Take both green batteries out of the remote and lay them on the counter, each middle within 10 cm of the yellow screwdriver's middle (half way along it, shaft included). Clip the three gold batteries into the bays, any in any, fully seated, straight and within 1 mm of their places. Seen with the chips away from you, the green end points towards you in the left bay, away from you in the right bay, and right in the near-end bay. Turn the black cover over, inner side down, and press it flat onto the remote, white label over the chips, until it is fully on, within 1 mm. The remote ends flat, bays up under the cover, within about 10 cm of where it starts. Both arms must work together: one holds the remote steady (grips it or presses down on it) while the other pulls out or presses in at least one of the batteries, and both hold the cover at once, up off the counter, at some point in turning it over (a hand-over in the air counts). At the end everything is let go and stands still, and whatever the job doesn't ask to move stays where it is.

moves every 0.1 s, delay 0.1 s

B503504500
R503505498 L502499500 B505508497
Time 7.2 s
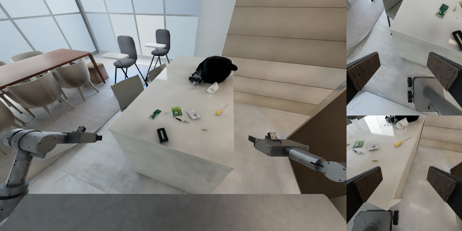C545 R612632341500562579600501499078e611607193 L393633341502583556600497501079e387625226 E500545

R503505498 L502499500 B508512495
R501503499 B510515494
R501503499 B511516495
R502503499 B511516494
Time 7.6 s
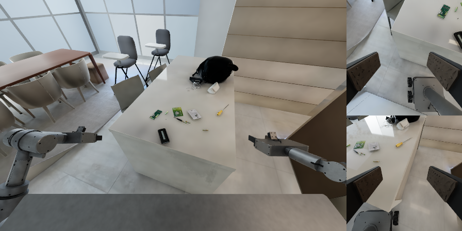C545 R608633341500561579600501499078e606609192 L389635342502583556600497500079e382626227 E500545

R501502499 B511516493
B510516493
B510516493
B510516493
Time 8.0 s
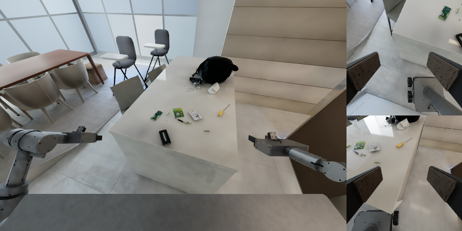C544 R607632340500561579600501500078e607608191 L388634338502583556600497501079e382625223 E500545

B511516493
B511516493
B511516493
B510516493
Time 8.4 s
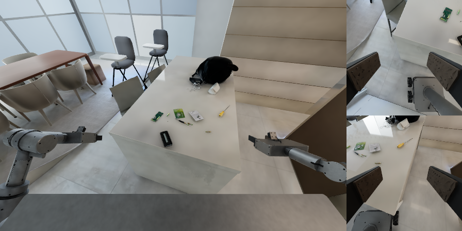C545 R611630336501561579600501498078e608605187 L392631337503583556600497500079e384623222 E500545

B510516493
B510516494
B511516493
B511516493
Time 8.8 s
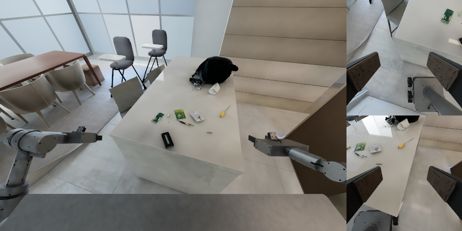C545 R608628337500561579600501499078e606604188 L389630337502583556600497500079e382621222 E500545

B511516493
B510516493
B510516494
B510516493
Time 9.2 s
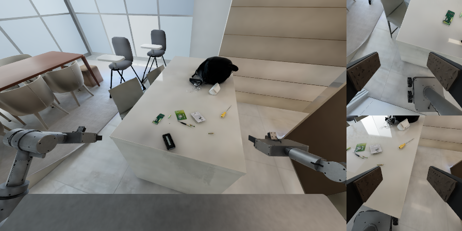C544 R613630340501561579600501498078e610605192 L394631342503583556600497500079e386623228 E500545

B511516493
B511516493
B511516493
B511516493
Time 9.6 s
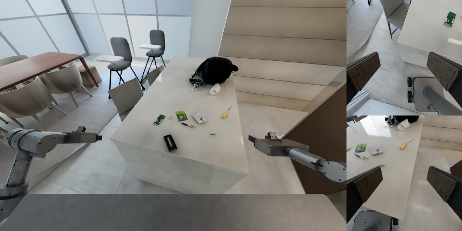C546 R609635335502561579600501496078e603611187 L390637341504583556600497498079e380628226 E500545

B510516493
B510516493
B510516493
B510516494
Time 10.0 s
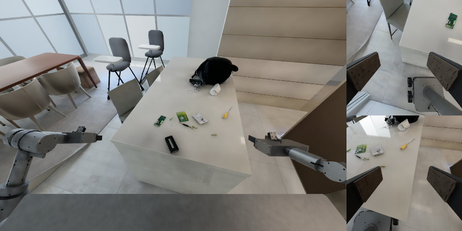C545 R610632339501561579600501498078e608607190 L392633340503583556600497500079e384625225 E500545

B511516493
B511516493
B511516493
B511516493
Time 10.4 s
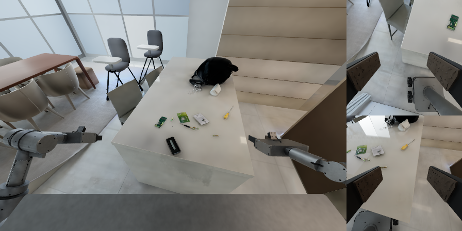C545 R610630342500561579600501499078e609605193 L391631341502583556600497501079e385623226 E500545

B510516493
B510516493
B510516493
B510516493
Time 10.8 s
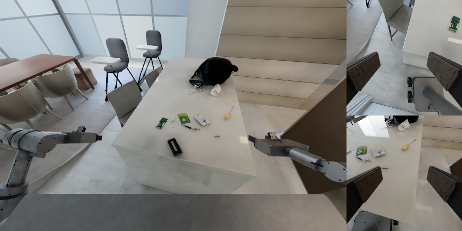C544 R612630344500561579600501499078e610606195 L393632343502583556600497501079e386623228 E500545

B511516493
B511516493
B511516494
B510517494
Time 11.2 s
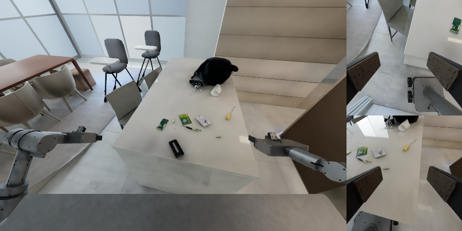C545 R613628341500561579600501500078e612603192 L394629340502583556600497501079e388621225 E500545

B510517493
B510516493
B510516493
B511516493
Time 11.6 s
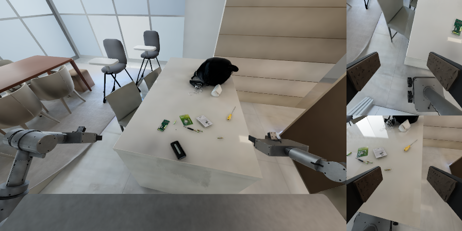C545 R608631341500561579600501499078e606606192 L390632342502583556600497500079e382624227 E500545

B511516493
B511516493
B510516493
B510516493
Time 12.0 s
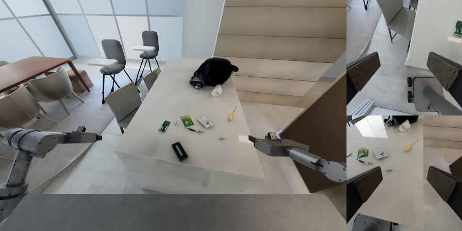C545 R612632341500561579600501500078e612607192 L394633340502583556600497501079e387625225 E500545

B510516493
B510516493
B511516493
B511516494
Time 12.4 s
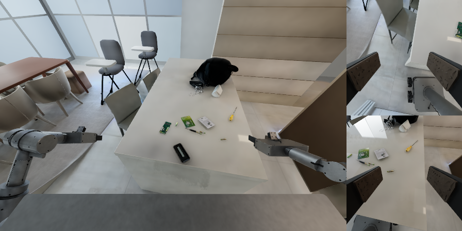C545 R611632339501561579600501498078e608608191 L392634342503583556600497499079e384625227 E500545

B511516493
B510516493
B510516493
B510516493
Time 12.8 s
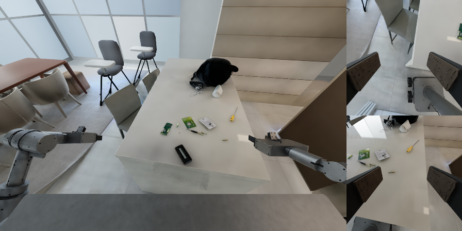C545 R613634338500561579600501500078e612610189 L394636337502583556600497501079e388627222 E500545

B510516493
B510516494
B511516493
B511516493
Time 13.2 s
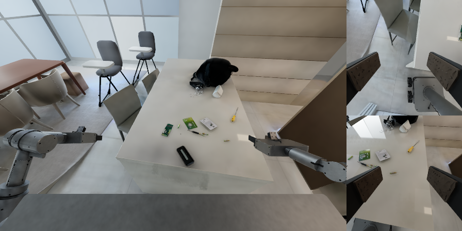C544 R613633344500561579600501499078e611609196 L394635344502583556600497501079e387626229 E500545

B511517493
B510517493
B510517493
B510516493
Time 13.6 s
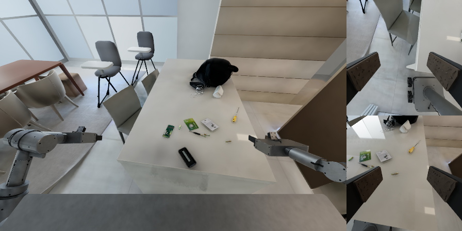C545 R616633338501561579600501498078e613609189 L397635339503583556600497500079e389626224 E500545

B510516493
B511516493
B511516493
B511516493
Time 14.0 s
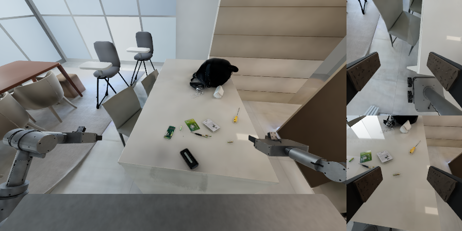C544 R612630338501561579600501497078e608606190 L393632342503583556600497499079e384623227 E500545

B510516494
B510516493
B510516493
B510516493
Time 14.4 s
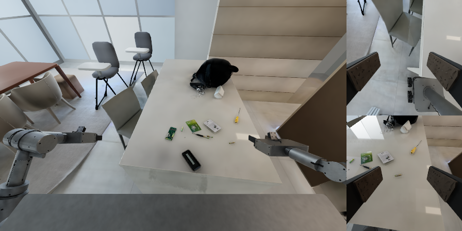C545 R612630342501561579600501498078e609605193 L393631344503583556600497499079e385623229 E500545

B510516493
B510516493
B510516493
B511516494
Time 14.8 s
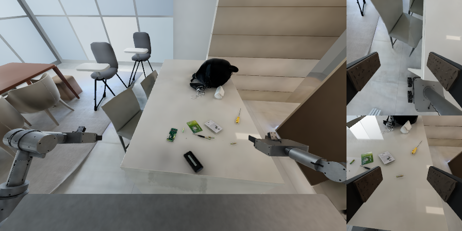C544 R608632343499561579600501500078e607608194 L389634341502583556600497501079e383625226 E500545

B511516494
B511516493
B510517493
B510517493
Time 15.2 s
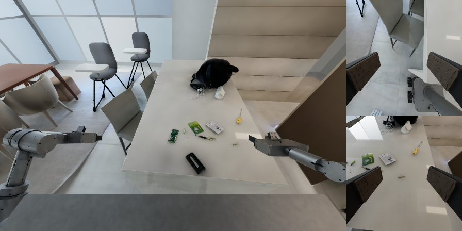C545 R610630342500561579600501500078e610606194 L391632341502583556600497501079e385623226 E500545

B510517493
B510516493
B510516493
B510516493
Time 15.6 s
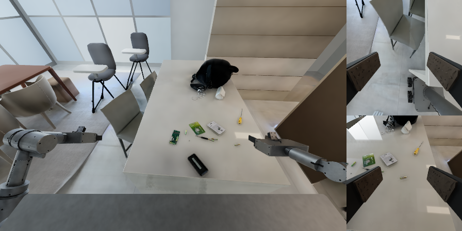C545 R612630341500561579600501499078e610606193 L393632342502583556600497500079e387623227 E500545

B510516493
B511516493
B511516493
B511516493
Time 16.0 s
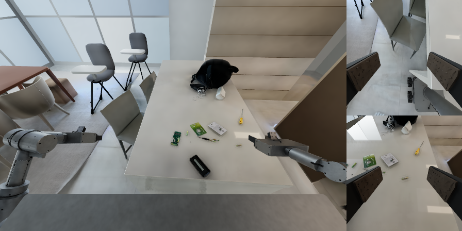C545 R612632340501561579600501499078e609608192 L393634341503583556600497500079e385625226 E500545

B510516493
B510516493
B510516494
B510516493
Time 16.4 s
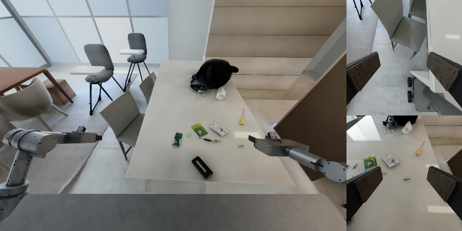C545 R614633344501561579600501499078e612609195 L395635345503583556600497500079e388626230 E500545

B508512495
B505508497
hold
hold
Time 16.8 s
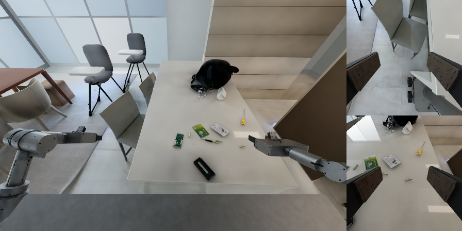C544 R612629344500561579600501499078e611605196 L393631343502583556600497501079e387622228 E500545

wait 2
R497501502e500502502
R488506505499498502500e501506507
R475513509498495505500e503511514
R462518513497492507500e504516521
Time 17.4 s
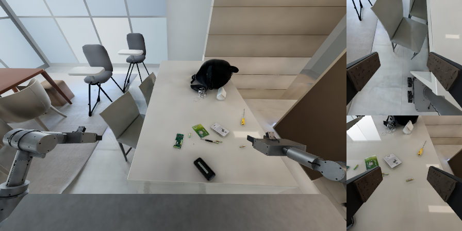C544 R610631345498562578600503501078e611606198 L393631343502583556600497501079e387622228 E500545

R449521516496489508500e504521529
R436522518495486509500e504524537
R425523518494483509500e504525544
R415522515493480508500e502525550
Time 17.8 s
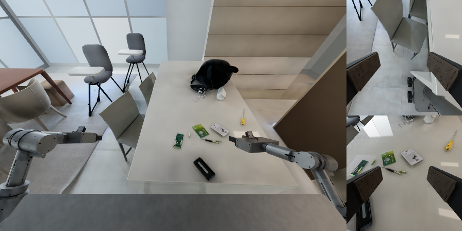C544 R586641352477566571597515518078e613614210 L393631343502583556600497501079e387622228 E500545

R408519511493478506500e501524556
R405517505493475504500e499521561
R405515499493473502500e497518566
R409512494493473499500e494513570
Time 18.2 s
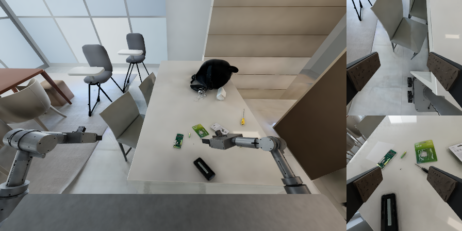C544 R553649355453570554587525543078e613623230 L393631343502583556600497501079e387622228 E500545

R417511489494472495500e491508573
R427511486495472492500e488502574
R439511485495473490500e486495574
R452511487496474487500e484489573
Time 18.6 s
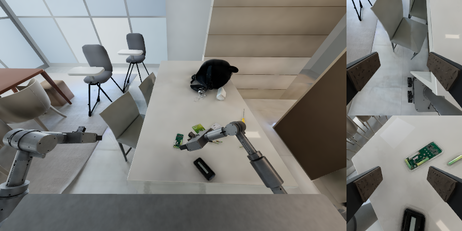C544 R514656348442579520562526574078e608626264 L393631343502583556600497501079e387622228 E500545

R466510492498476484500e482484570
R479507498500479483500e481479565
R489505504501482482500e481475560
R497502511501484482500e480471555
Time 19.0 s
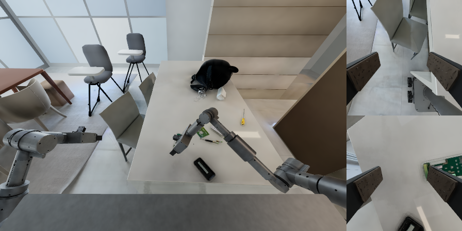C544 R502660345456590502541518589078e602620289 L393631343502583556600497501079e387622228 E500545

R504497516502487482500e480470549
R508494519503490483500e482470542
R509491521503492485500e484471535
R510489520503495487500e486474528
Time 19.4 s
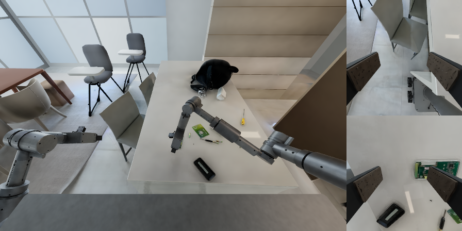C544 R503660351484599498525506597078e593607311 L393631343502583556600497501079e387622228 E500545

R509489518502496490500e489479521
R507492514502497493500e492484515
R504494508501499496500e496491509
R501497502e498496503
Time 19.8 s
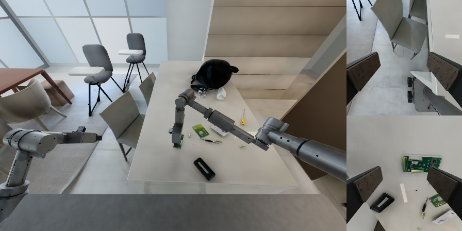C544 R507657357497600500520500598078e589599319 L393631343502583556600497501079e387622228 E500545

hold
hold
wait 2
L503502502500502500500e500500501
L513506506500506499500e500501504
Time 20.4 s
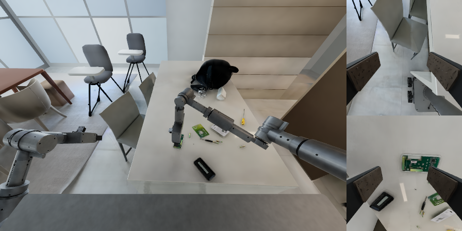C544 R507656357498600500520500598078e589598320 L393631343502583556600497500079e387622229 E500545

L527512511500512499500e500502507
L541518516500517498500e500503512
L554522519500522497500e501504516
L565525520501526496500e501505520
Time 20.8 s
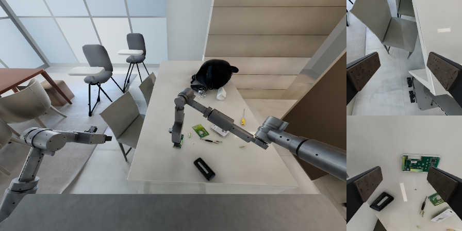C544 R507656357498600500520500598078e589598320 L407637348516583554598495480079e387623232 E500545

L573526518502529494500e501505522
L579526515503530493500e502504524
L583524512504530491500e502504527
L584521508505530490500e502503528
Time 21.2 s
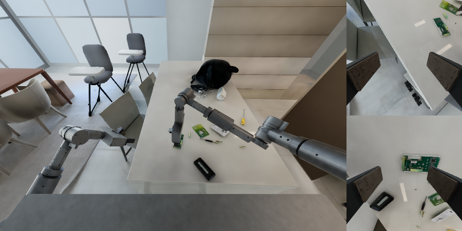C544 R507656357498600500520500598078e589598320 L438648355545578544579488440079e388625241 E500545

L582519506506528488500e503503529
L579515504507525487500e504502529
L573512503508522486500e504501529
L567509504508519485500e504500530
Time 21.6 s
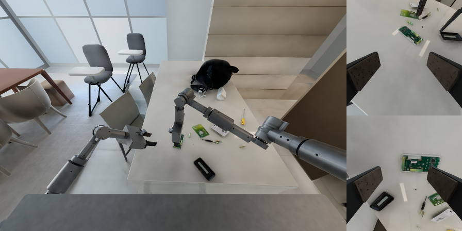C544 R507656357498600500520500598078e589598320 L469655358569566529550485415079e389626251 E500545

L558508507507514486500e505499530
L550507510508510487500e506498529
L542507513508507488500e505497527
L534507516506504490500e506496526
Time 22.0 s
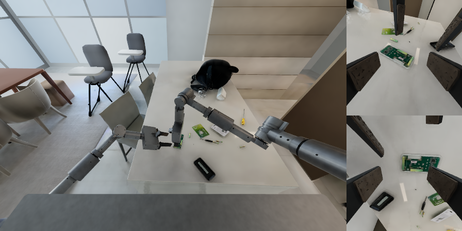C544 R507656357498600500520500598078e589598320 L494659360587547518526489404079e391625263 E500545

L526507519506501492500e506496524
L520508521506499493500e505496521
L514510521504497495500e504496519
L510509519503497497500e504496516
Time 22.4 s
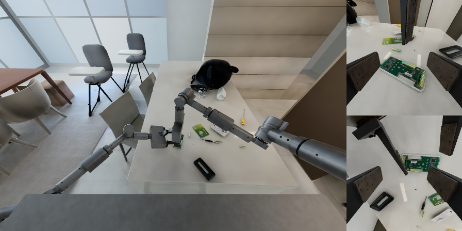C544 R507656357498600500520500598078e589598320 L506663369592532521523495403079e393623274 E500545

L506508516503497498500e503497513
L504505512503498498500e502497509
L502504507e501499505
L501502503e501499502
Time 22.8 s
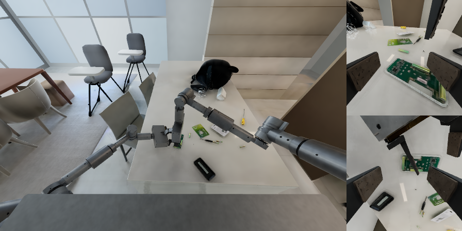C544 R507656357498600500520500598078e589598320 L509667375593529525526499404079e394622279 E500545

hold
hold
hold
hold
R500506500500501500460 L499504501500499500460
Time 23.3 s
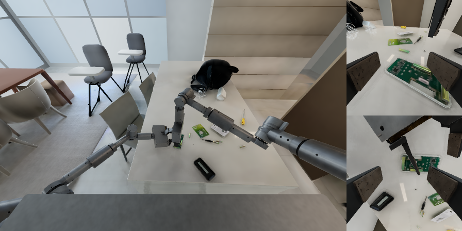C544 R507656357498600500520500598078e589598319 L509667375593529525526499403079e395622280 E500545

R499512500500501500460 L498509501500499500460
R499514499500501500460 L497511501500500500460
R500513498500501500476e495511488 L497510501500500500460
R500511498500501500489e494512486 L498508501500500500468
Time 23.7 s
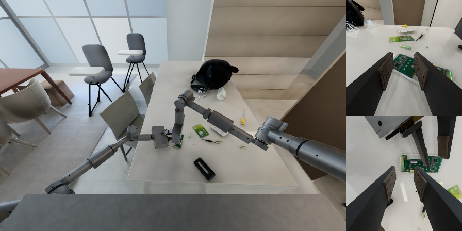C544 R507660358499600501522500598026e588599318 L507671376592529526527500404022e396622280 E500545

R499509498 L499506500499500500489
R499509499 L500504500
R499508499 L500502500
R500507499 L500502500
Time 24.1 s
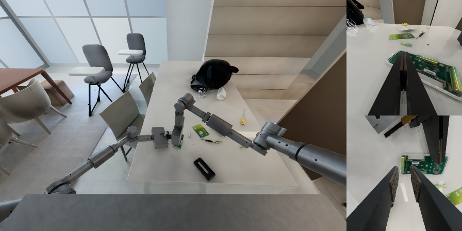C544 R507664357499600501523500597020e587602315 L507673376592529526527499404000e396622280 E500545

R500507499e495508490
R500507499500501500500e493508489 L499501500
R499506498 L500501500
R499505499 L500501500
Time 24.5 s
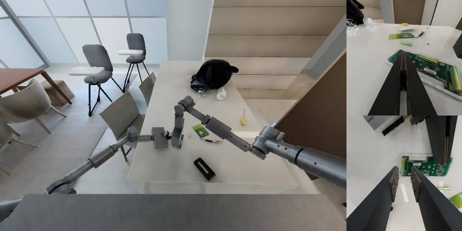C544 R507667357499600501523500597020e586604312 L507673376592529526527499404000e396622280 E500545

R500504499 L500501500
R500504499
R500504500e495505492 L500501500
R500504500e494505491 L500501499
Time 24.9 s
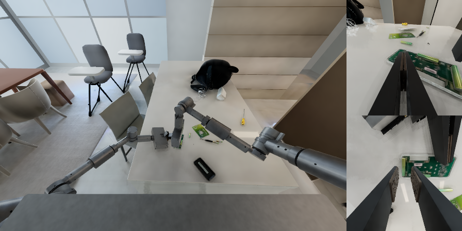C544 R507668357498600501524500597020e586605311 L507674376592529526527499404000e397622280 E500545

R499504498 L499501499
R499503499500501500500 L500501500
R500503500 L500502500
R500503500
